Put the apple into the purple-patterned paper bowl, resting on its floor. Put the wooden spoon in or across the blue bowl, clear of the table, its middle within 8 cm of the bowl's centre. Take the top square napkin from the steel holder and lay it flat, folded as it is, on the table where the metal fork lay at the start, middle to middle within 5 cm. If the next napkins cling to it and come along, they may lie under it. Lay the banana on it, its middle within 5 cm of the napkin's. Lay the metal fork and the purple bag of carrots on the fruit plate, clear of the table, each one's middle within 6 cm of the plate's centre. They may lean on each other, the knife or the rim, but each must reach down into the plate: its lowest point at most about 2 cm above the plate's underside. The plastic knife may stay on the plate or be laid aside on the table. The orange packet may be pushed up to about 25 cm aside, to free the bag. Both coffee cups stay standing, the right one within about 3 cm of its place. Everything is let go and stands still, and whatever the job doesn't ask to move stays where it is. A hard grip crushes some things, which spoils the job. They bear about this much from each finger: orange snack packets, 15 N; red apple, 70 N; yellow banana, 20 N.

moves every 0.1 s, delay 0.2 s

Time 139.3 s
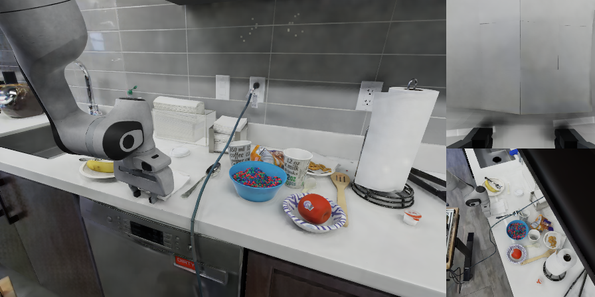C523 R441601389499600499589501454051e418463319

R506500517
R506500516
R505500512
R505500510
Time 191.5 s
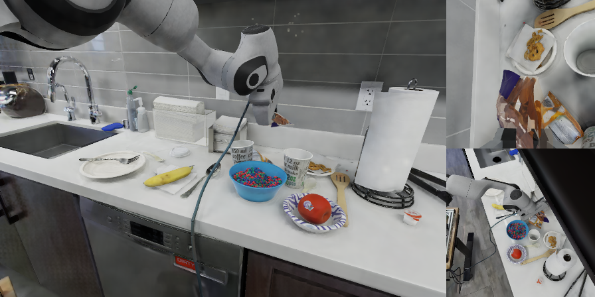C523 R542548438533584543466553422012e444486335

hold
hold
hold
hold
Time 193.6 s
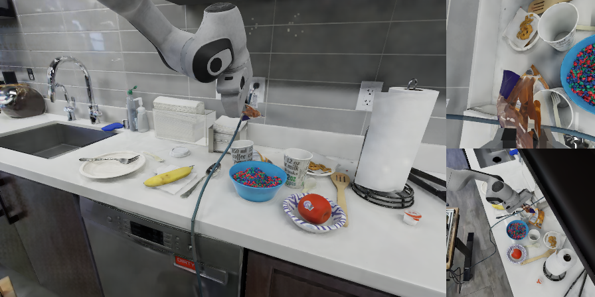C523 R513539427526584547477553418012e428465319

R449502486500493499500
R449502486500493499500
R449503486500493499500
R444503486500492498500
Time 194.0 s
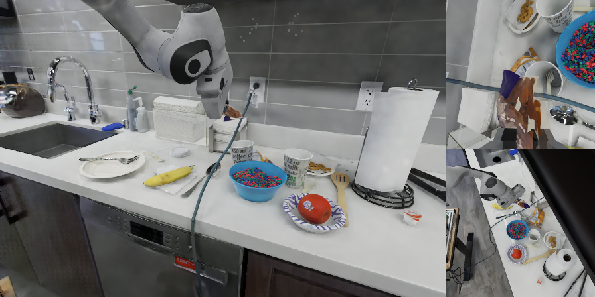C523 R499540427522584549482553417012e423461314

R453502486500493498500
R451504486500493498500
R450505486499493498500
R445507486499493498500
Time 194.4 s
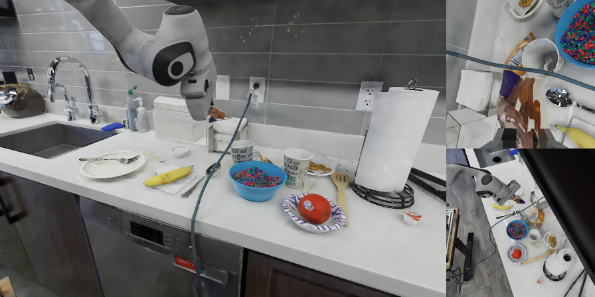C523 R487541427519584551487553416012e420459311

R454506487500494498500
R453508487500494498500
R452510486500494498505
R448512486500494498500
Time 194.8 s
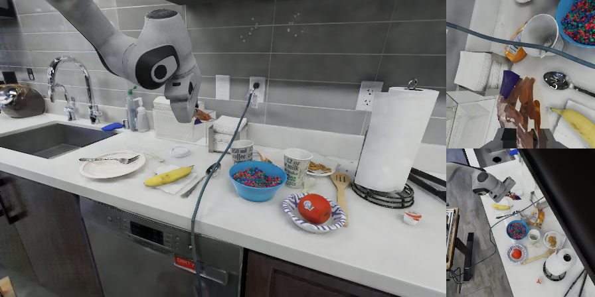C523 R475543427516584552492553416012e417458309

R456510486500495498500
R454510486500495499500
R453510487500496499500
R448512487500495499500
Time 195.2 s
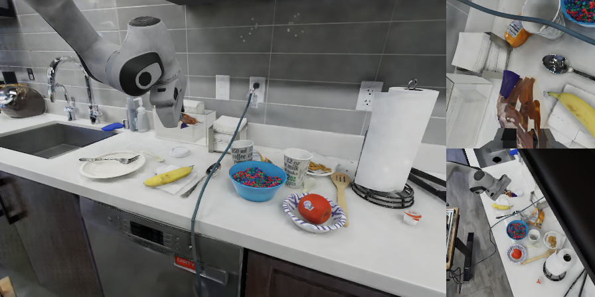C523 R464547427513584552498553415012e415457308

R456509487500497499500
R455510487500496499500
R454510486501496499500
R450512487501495499500
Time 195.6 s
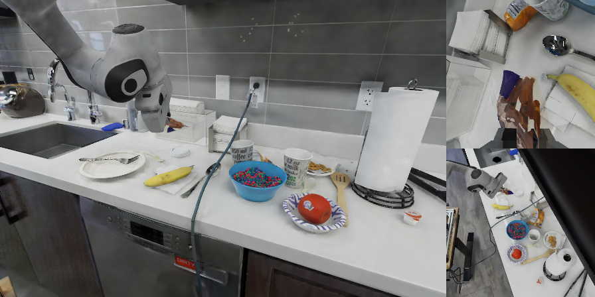C523 R452551428510584552502553415012e413457308

R457509486501496499500
R456510486500496499500
R455511487500496499500
R450513487500495499500
